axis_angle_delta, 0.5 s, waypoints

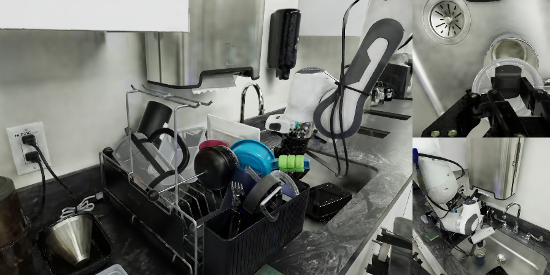R 482 -197 177, 12 -8 -99, -84 52 -14, 30. Camera 244 572 594, 54 -77 -34, -82 -58 0

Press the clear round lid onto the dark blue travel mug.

position: -2.2 -0.1 1.4; rotation: -0.65 -0.56 -0.51 1.8; gripper: 2.0
